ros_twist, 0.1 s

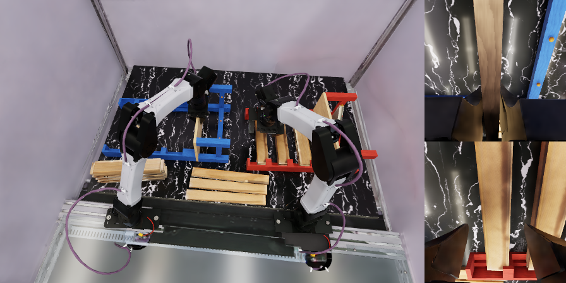R 342 -183 66, 38 0 -92, -2 -100 -1, 80. L 381 80 95, 29 -1 -96, -4 -100 0, 10. Camera -193 -1 899, 51 3 -86, 3 -100 -1

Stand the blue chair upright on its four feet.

right_twist: {linear: {x: 0.000, y: 0.000, z: 0.000}, angular: {x: 0.00, y: 0.00, z: 0.00}}
right_gripper: {position: 0.081}
left_twist: {linear: {x: 0.030, y: 0.008, z: 0.131}, angular: {x: 0.00, y: -0.27, z: 0.01}}
left_gripper: {position: 0.000}
